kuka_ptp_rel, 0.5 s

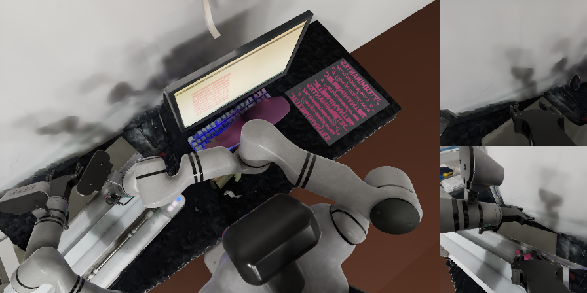R joints 108 119 -111 -45 -125 -67 216, 388 240 178, 36 43 -83, 64 -76 -12, 29. L joints -24 -106 53 92 137 77 -151, 512 330 170, 78 -20 -60, -27 -96 -3, 64. Camera 127 49 934, 25 -17 -95, -55 -83 0

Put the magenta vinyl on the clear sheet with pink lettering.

R: PTP_REL {A1 4.64, A2 -5.22, A3 4.03, A4 -7.52, A5 1.86, A6 -15.10, A7 20.05}
R: GRIP(45.9)
